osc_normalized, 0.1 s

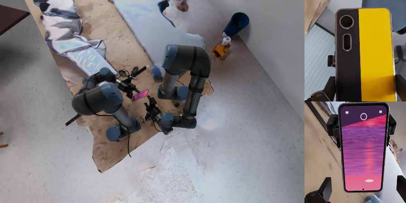R 111 -31 172, 94 6 -33, 31 -49 81, 87. L 169 13 180, -88 -46 6, 31 -49 81, 78. Camera -56 13 1163, 13 -8 -99, -50 -87 0

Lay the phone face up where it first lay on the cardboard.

[0.035, 0.006, -0.003, 0.000, 0.000, 0.000, -1.00, 0.000, 0.000, 0.000, 0.000, 0.000, 0.000, 0.12]
